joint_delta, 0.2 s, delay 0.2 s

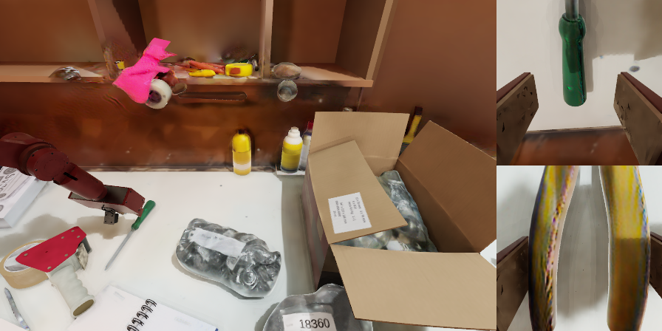R joints 64 44 -96 -89 -17 -29 134, 429 -680 42, 40 15 -91, 34 -94 0, 61. L joints -56 70 76 -90 43 -21 -18, 665 327 67, 50 -8 -86, 16 99 1, 45. Base. Camera 170 -2 535, 84 0 -54, 0 -100 1

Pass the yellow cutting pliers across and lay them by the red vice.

R457483516499490533492513 L600510461613473478545499 B500500500
